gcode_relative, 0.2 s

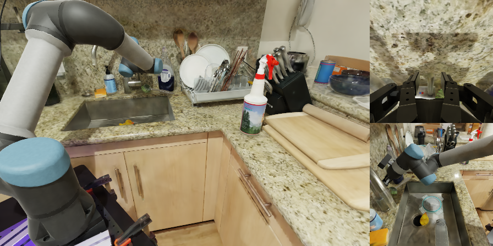R 669 610 133, 44 60 -67, 80 -59 0, 35. Camera -1 -451 413, 63 61 -48, 69 -73 -1

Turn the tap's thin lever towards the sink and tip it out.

G91 G1 X-0.6 Y-1.0 Z0.4 A0.0 B0.0 C-0.2 S0.0
